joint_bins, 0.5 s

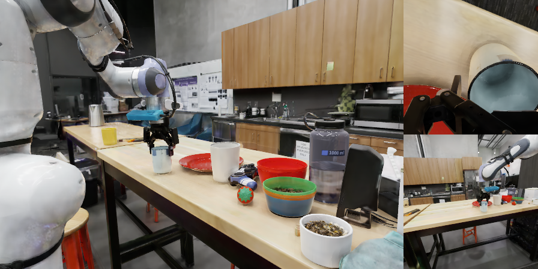R joints 7 -1 7 -121 1 122 15, 528 130 67, 0 1 -100, 2 100 1, 88. Camera -184 -474 282, 85 51 -15, 51 -86 -4

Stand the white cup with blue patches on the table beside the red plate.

128 118 128 156 129 91 128 254
